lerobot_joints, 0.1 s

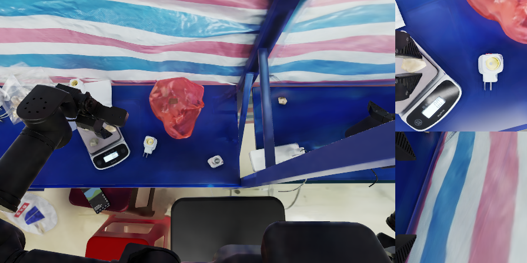R joints 2 -22 -34 -119 10 56 68, 484 -440 158, 75 32 -58, 38 -92 -2, 108. L joints 60 99 44 -97 1 -2 -70, 386 459 94, 0 0 -100, -96 30 0, 23. Camera 172 155 951, 23 0 -97, 0 -100 0
{"right_j1.pos": 2.3, "right_j2.pos": -22.3, "right_j3.pos": -34.4, "right_j4.pos": -119.3, "right_j5.pos": 9.5, "right_j6.pos": 56.1, "right_j7.pos": 67.9, "right_grip.pos": 100, "left_j1.pos": 59.6, "left_j2.pos": 98.9, "left_j3.pos": 43.5, "left_j4.pos": -96.7, "left_j5.pos": 1.0, "left_j6.pos": -2.0, "left_j7.pos": -70.4, "left_grip.pos": 21}

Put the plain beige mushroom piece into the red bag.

{"right_j1.pos": 2.3, "right_j2.pos": -22.3, "right_j3.pos": -34.4, "right_j4.pos": -119.3, "right_j5.pos": 9.5, "right_j6.pos": 56.1, "right_j7.pos": 67.9, "right_grip.pos": 100, "left_j1.pos": 61.0, "left_j2.pos": 105.6, "left_j3.pos": 45.1, "left_j4.pos": -102.7, "left_j5.pos": 7.6, "left_j6.pos": 13.5, "left_j7.pos": -68.7, "left_grip.pos": 18}
